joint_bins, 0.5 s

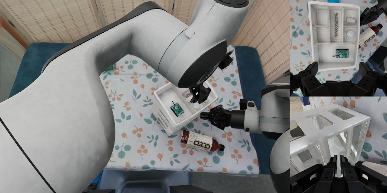R joints 4 11 -40 -148 68 106 -90, 381 -304 116, 31 80 -51, -53 -30 -79, 8. L joints -35 5 -12 -104 1 109 -32, 408 -172 339, -1 0 -100, -86 -51 1, 85. Camera 166 -37 845, 40 -1 -91, -4 -100 -1

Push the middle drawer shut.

130 129 126 128 128 127 128 24 128 127 128 127 128 128 128 255
